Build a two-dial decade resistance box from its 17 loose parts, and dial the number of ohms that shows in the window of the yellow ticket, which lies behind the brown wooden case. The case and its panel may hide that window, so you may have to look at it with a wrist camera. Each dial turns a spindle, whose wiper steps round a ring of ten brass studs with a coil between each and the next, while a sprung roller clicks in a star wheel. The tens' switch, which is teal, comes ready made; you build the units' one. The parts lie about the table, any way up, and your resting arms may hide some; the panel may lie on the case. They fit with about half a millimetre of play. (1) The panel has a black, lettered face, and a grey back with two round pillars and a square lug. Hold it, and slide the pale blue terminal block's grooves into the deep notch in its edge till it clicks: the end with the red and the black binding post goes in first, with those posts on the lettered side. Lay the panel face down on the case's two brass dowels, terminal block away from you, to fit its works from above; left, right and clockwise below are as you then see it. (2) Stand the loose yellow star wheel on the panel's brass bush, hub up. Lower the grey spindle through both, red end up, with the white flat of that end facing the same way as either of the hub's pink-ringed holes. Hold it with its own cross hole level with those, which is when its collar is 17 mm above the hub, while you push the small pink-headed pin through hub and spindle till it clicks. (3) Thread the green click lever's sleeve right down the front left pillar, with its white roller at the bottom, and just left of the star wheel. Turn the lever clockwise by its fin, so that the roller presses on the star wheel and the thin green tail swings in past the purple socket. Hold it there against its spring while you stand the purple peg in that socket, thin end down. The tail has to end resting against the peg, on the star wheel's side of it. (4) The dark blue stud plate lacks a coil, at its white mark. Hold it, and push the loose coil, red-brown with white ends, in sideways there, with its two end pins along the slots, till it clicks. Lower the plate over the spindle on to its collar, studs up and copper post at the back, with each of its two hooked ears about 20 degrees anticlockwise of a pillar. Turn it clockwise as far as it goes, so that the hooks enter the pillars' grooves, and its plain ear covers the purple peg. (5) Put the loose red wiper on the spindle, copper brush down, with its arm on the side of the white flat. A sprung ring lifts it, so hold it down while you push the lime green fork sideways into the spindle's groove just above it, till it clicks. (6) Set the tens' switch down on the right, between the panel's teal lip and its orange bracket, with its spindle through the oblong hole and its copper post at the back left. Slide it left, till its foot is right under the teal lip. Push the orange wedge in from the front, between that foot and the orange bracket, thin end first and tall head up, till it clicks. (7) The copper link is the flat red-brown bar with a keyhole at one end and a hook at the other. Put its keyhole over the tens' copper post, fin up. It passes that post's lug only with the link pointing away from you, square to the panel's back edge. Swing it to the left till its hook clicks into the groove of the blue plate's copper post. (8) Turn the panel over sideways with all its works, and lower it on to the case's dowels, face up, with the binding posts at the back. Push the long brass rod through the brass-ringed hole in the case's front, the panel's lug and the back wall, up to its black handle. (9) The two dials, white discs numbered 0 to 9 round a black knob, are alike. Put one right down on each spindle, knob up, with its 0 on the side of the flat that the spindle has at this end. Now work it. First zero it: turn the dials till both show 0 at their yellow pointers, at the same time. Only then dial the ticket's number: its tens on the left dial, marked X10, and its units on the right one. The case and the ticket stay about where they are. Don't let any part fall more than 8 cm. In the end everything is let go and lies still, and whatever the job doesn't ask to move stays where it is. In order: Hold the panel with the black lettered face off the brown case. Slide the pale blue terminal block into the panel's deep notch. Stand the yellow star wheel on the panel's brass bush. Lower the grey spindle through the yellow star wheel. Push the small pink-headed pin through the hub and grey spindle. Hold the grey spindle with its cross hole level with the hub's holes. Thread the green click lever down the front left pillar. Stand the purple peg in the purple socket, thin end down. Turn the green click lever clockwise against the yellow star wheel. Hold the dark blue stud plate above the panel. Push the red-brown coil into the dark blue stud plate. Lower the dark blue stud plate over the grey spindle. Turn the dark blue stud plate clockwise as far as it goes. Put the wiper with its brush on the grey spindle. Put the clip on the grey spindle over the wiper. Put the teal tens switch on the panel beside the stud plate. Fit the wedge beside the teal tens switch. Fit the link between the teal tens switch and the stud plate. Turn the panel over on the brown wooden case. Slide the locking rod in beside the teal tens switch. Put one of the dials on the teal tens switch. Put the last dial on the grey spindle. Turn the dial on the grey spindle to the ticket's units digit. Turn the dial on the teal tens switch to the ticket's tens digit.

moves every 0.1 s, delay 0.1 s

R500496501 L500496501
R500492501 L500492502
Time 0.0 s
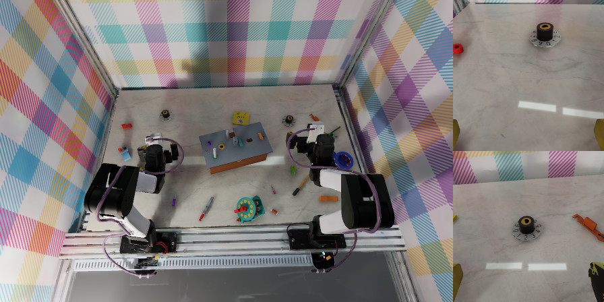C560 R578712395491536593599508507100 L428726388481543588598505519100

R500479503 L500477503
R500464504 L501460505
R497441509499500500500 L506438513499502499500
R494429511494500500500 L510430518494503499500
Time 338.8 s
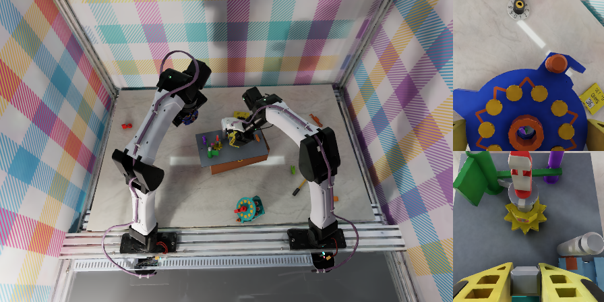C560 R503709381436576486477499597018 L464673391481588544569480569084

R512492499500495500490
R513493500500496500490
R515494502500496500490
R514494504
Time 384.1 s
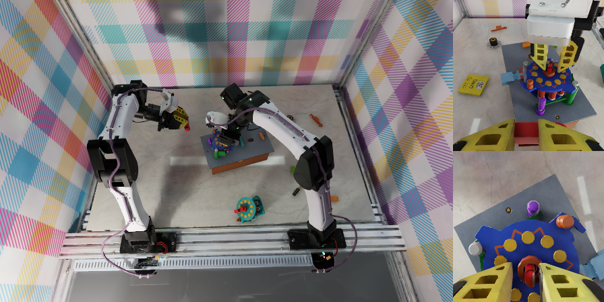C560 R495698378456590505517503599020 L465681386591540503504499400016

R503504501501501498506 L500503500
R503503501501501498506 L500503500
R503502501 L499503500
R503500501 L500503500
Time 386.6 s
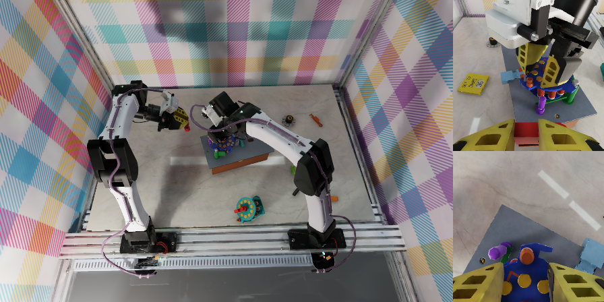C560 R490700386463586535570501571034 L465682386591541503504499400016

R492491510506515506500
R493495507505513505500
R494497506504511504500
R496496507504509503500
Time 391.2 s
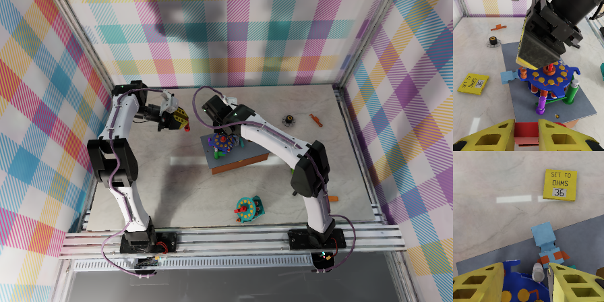C560 R500695393495580560600507500034 L465682386591541503504499400016

R505516499496501493500
R504515498496501494500
R504509498497501496500
R502503499
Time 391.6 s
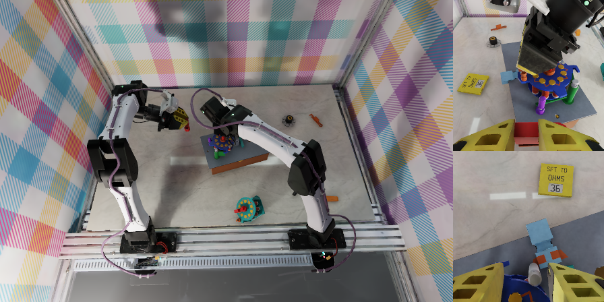C560 R501699392499582557600502499034 L465682386591541503504499400016

hold
hold
hold
hold
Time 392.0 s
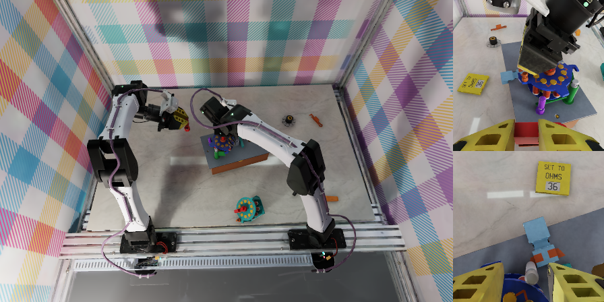C560 R502699392501582557600501498034 L465682386591541503504499400016

hold
R500497500
R500493499
R499490499500499501540
R498489498500499501540
R494493497500498500523
R491496495499497500500
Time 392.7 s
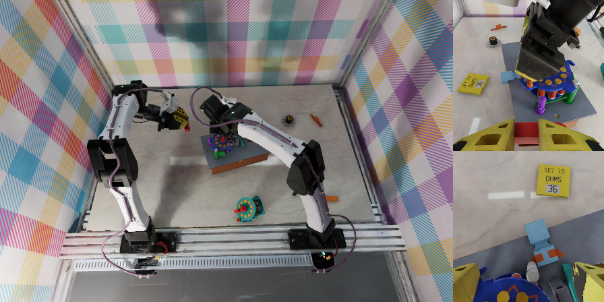C560 R501696392500582557600502498074 L465682386591541503504499400016

R491503495499496499500
R493508496499497499500
R497510498
R498512499
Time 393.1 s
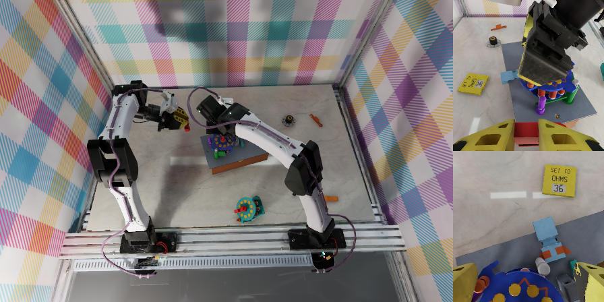C560 R499695391498582557600502500075 L465682386591541503504499400016

R499514500
R498515500
R497514501
R498512500
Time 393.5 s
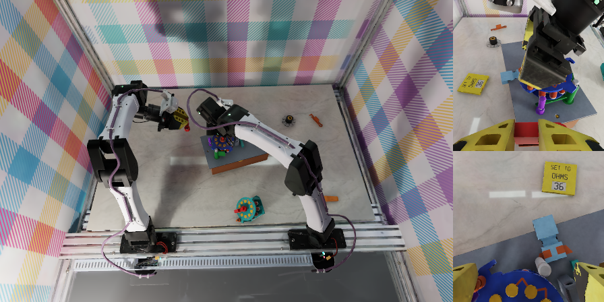C560 R499698391499582557600501500076 L465682386591541503504499400016

R498509499
R499508498
R499508498
R499508498
R499508498
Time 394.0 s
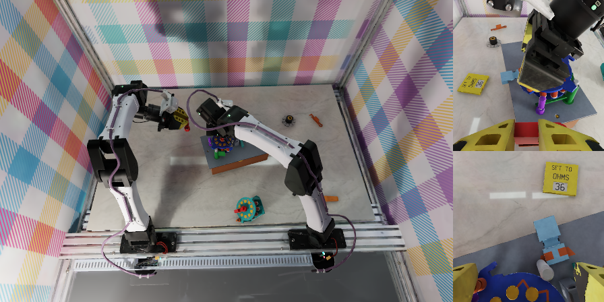C560 R498699392499582558600502500076 L465682386591541503504499400016

R500507497
R501505495498498499500
R502504494497498499500
R502503494497498499500
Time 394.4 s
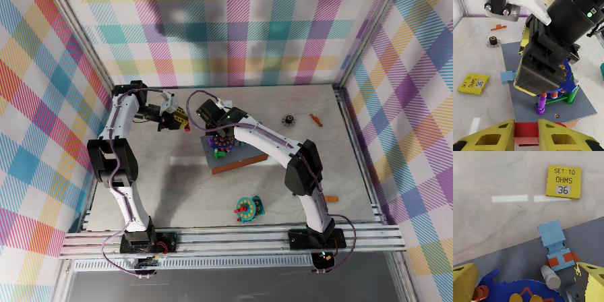C560 R497700393498580560600503500076 L465682386591541503504499400016

R502502494497498499500
R502502494497498499500
R502502494497498498500
R503502495497498498500
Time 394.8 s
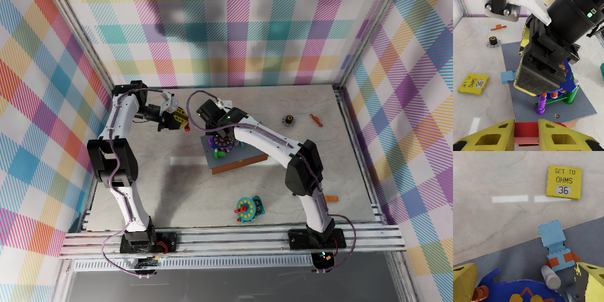C560 R497700393497580560600503500076 L465682386591541503504499400016

R503502495497499498500
R503502495497499498500
R503502495497499498500
R503502495497499498500
R503502495497499498500
R503502495497499499500
R503502495
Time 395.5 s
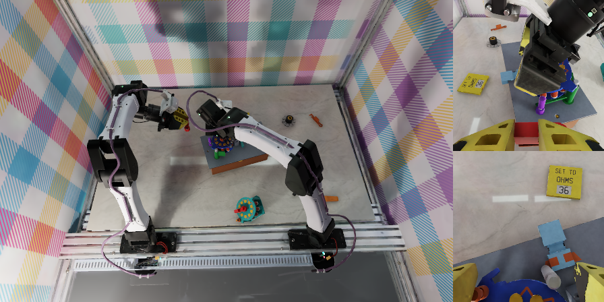C560 R497700393497580560600503501076 L465682386591541503504499400016

R502502496
R502502496
R502502496
R502502496
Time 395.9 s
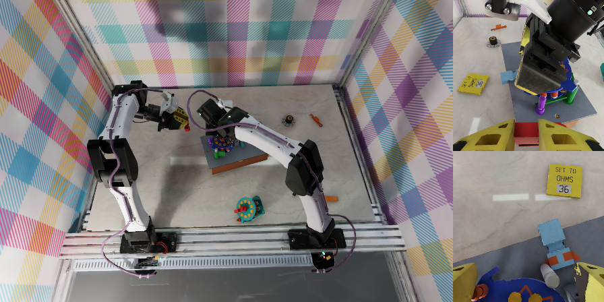C560 R498699392497581559600503501076 L465682386591541503504499400016

R501503497
R501503497
R501503498
R500503498
R500503498
R500503498
R500503498
R500503498
R500499498
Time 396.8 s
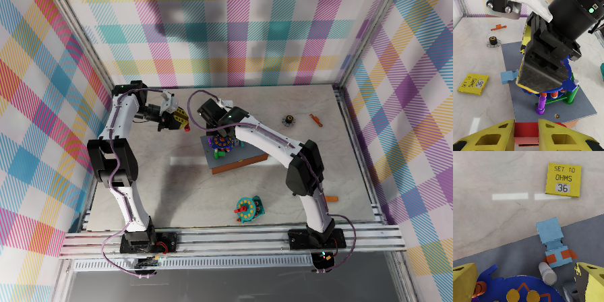C560 R498699392497581558600503501076 L465682386591541503504499400016

R500495498
R500491499
R498489501
R493489502
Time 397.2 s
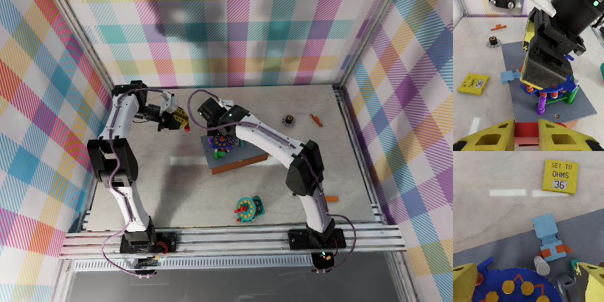C560 R500699389499584554600499503076 L465682386591541503504499400016

R485483511508503505500
R477481519512504508500
R475484523513505508500
R474487525514506509500
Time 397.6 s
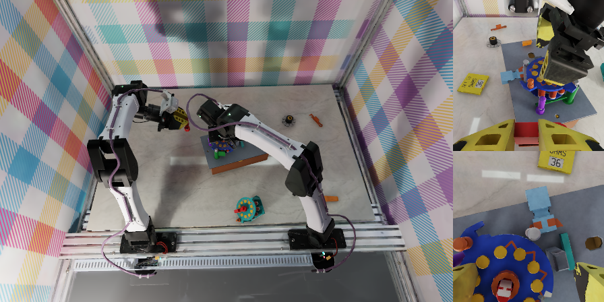C560 R501698383502588547600494507076 L465682386591541503504499400016

R475488527515507510500
R475487527515507511500
R477485529516508511500
R478485531516508511500
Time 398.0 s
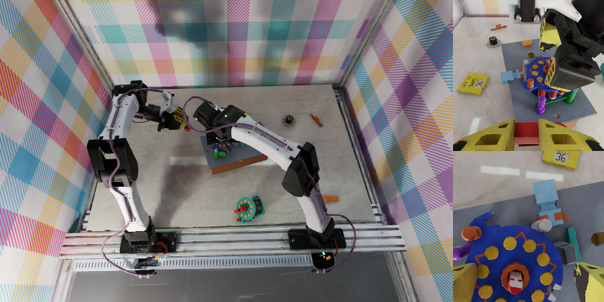C560 R499699381503589545599492510076 L465682386591541503504499400016

R479485532516509512500
R480485533516509512500
R480484533516509512500
R480484533516508512500
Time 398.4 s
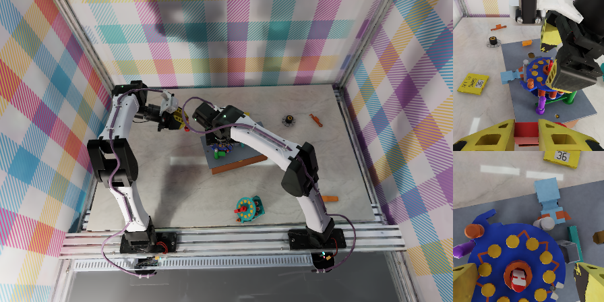C560 R498699381503589545599493509076 L465682386591541503504499400016

R482485531516507511500
R485486527515506509500
R485486526514505509500
R485488522512503508500
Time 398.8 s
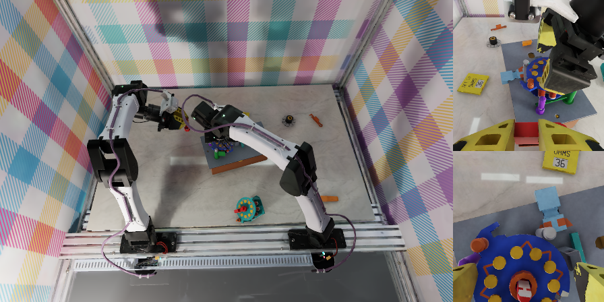C560 R498698384503587549600494504076 L465682386591541503504499400016

R486489518509502508500
R487490514507500507500
R489492510505500506500
R491495507504499505500
